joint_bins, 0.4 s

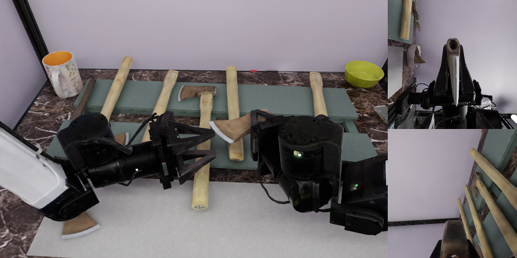R joints 72 94 44 34 52 97, 276 -66 199, 95 25 -17, -14 -12 -98, 23. L joints -53 98 27 75 21 -100, 211 25 199, 27 -96 7, 14 11 98, 42. Camera -120 30 562, 71 4 -70, 5 -100 -1

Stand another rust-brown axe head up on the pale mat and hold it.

128 130 129 130 130 128 0 130 139 145 120 132 127 116
